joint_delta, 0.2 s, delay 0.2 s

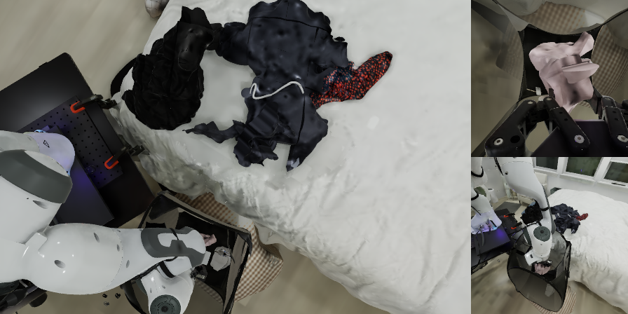R joints -51 43 -18 -119 33 158 45, 168 -531 124, 0 0 -100, 61 -79 0, 48. Camera 476 -345 1136, 2 3 -100, 84 -54 0

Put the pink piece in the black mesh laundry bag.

R494513505510502503494526
